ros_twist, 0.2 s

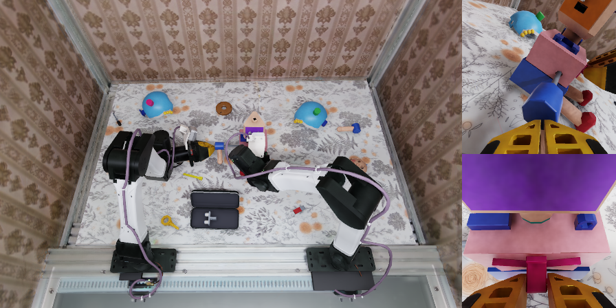R 342 -49 80, 79 -1 -62, -1 -100 0, 14. L 378 100 60, 26 -96 -11, -81 -28 52, 0. Camera -154 6 958, 49 2 -87, 0 -100 -3

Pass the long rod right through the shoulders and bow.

right_twist: {linear: {x: 0.000, y: 0.000, z: 0.000}, angular: {x: 0.00, y: 0.00, z: 0.00}}
right_gripper: {position: 0.000}
left_twist: {linear: {x: -0.003, y: -0.050, z: -0.002}, angular: {x: 0.01, y: 0.01, z: -0.01}}
left_gripper: {position: 0.000}
